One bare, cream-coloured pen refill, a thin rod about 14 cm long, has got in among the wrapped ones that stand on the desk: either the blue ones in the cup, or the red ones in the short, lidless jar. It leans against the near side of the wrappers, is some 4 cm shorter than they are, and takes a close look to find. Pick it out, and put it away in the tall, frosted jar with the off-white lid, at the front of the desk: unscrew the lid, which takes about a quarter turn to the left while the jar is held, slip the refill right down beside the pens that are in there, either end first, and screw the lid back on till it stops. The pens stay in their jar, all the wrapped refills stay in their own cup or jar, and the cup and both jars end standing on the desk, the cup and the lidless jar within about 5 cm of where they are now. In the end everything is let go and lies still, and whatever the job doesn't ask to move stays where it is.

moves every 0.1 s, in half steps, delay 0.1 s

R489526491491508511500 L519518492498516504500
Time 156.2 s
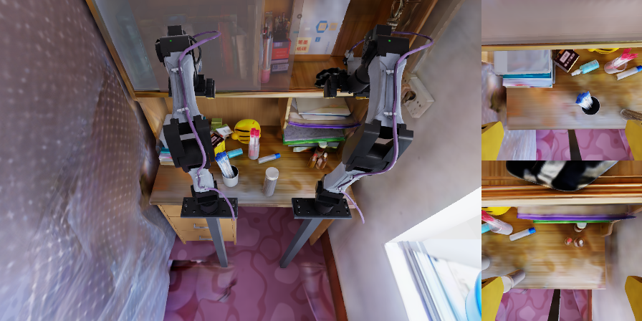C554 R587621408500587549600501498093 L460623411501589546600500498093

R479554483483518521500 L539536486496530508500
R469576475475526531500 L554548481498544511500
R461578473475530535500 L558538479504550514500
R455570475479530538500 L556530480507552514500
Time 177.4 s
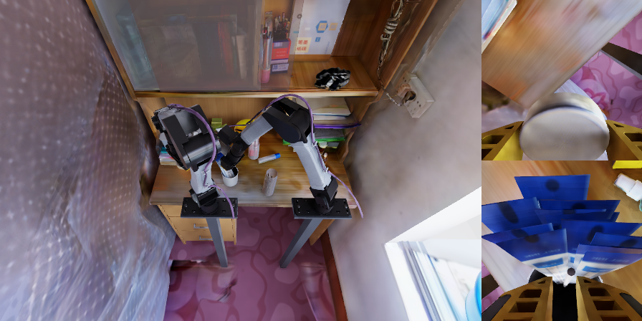C554 R482715401465593514560511580014 L441684381500600499569499427056

R499500503
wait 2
R499500503500500500495
R501500502500500500495
R501500502499500498495
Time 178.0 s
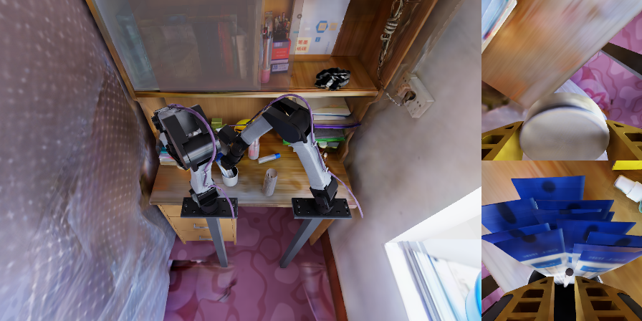C554 R482715401465593514560511579009 L441684381500600499569499427056

R500500500499500498495
R501500497499500498495
R502502496
R504502495
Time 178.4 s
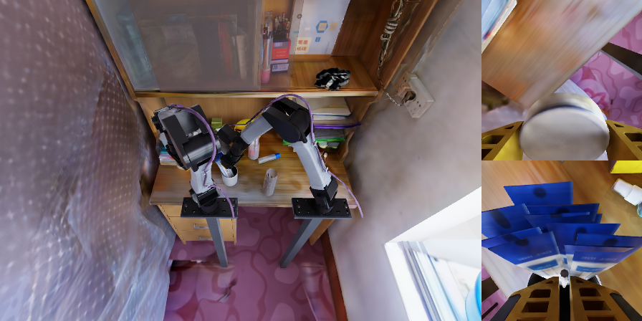C554 R481715402464592514560511579004 L441684381500600499569499427056

R504502495
R503496498499500498506
R503488498
R501470502501500502500
R499452506
R489418517505502504500
R479384530507504507500
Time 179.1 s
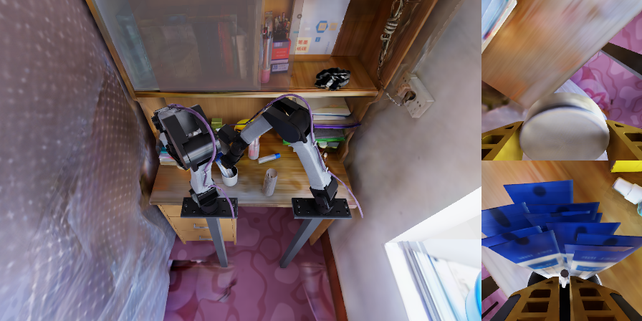C554 R481714402465593514560511579004 L441684381500600499569499427056

R484350527514516510500
R498334518518526510500
R533346492522536507500
R559362478524542503500
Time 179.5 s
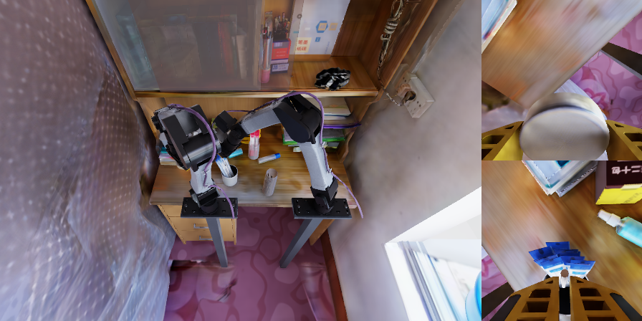C554 R478692407460588524566510575004 L441684381500600499569499427056

R577398457522540500500
R589432446517538496500
R588456452514536496500
R590462455514536496500
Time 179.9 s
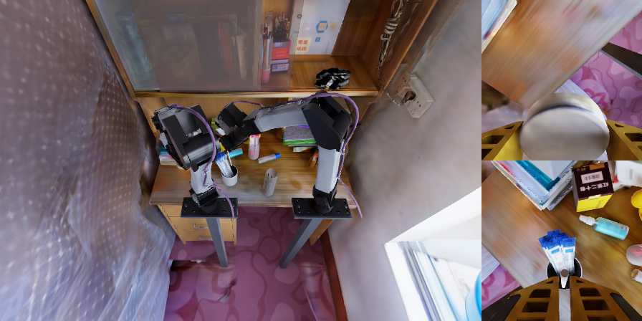C554 R487678401462584538577505564004 L441684381500600499569499427056

R588458456516536499500
R586458456517534501500
R588460456517534501500
R593464456519534500500
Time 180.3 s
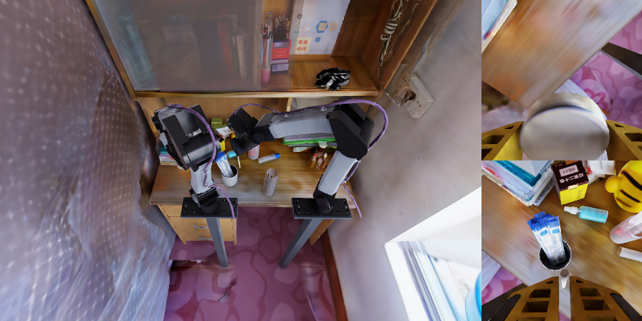C554 R496673395466582547584503555004 L441684381500600499569499427056

R591470457519534500500
R596476456519536500500
R600480458521538498500
R602486462519538497500
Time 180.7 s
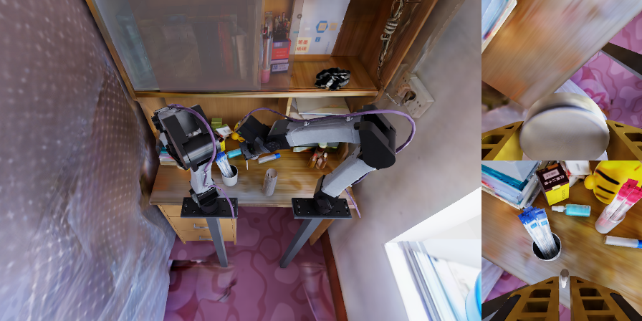C554 R506667387470577557590502544004 L441684381500600499569499427056

R606490461519540497500
R610496464521540498500
R608498465522540497500
R589500479518532495500
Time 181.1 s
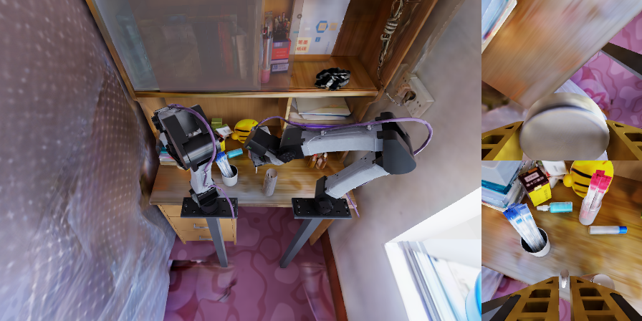C554 R516665379477573565595502531004 L441684381500600499569499427056

R581498488518530495500
R577500490518528495500
R575500487517524496500
R570498490516520495500
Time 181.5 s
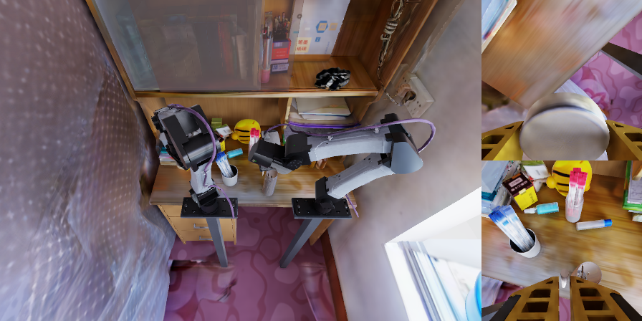C554 R523665376483569570598503521004 L441684381500600499569499427056

R566498495516518495500
R560498496517516493500
R558500498516514492500
R555498500516512492500
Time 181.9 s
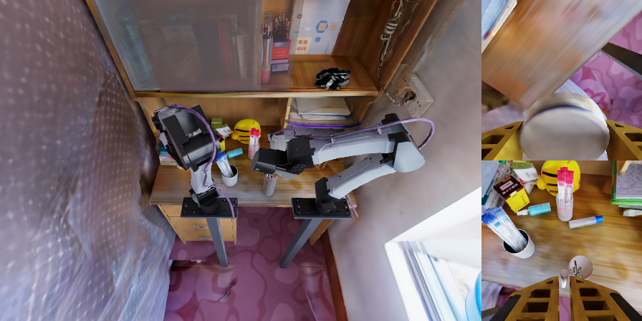C554 R527665373487568572599503514004 L441684381500600499569499427056

R555498500516512492500
R550498500514510493500
R545498504513508491500
R542498509513506491500
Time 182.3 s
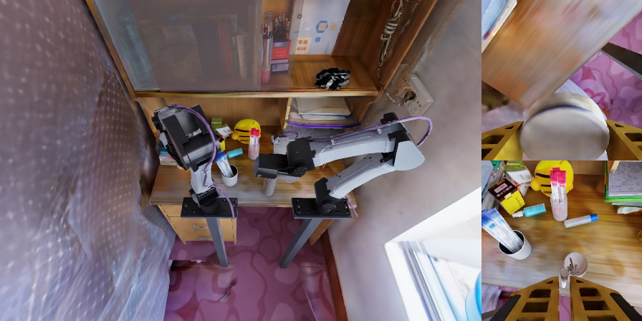C554 R529665372490567574599504510004 L441684381500600499569499427056

R539496508513504491500
R536496507514502488500
R534496509514502488500
R529496507511500491500
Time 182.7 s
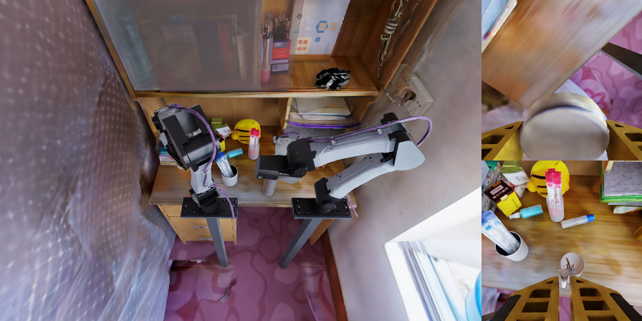C554 R531665372492566575600503508004 L441684381500600499569499427056

R519494507508500495500
R509496503
hold
hold
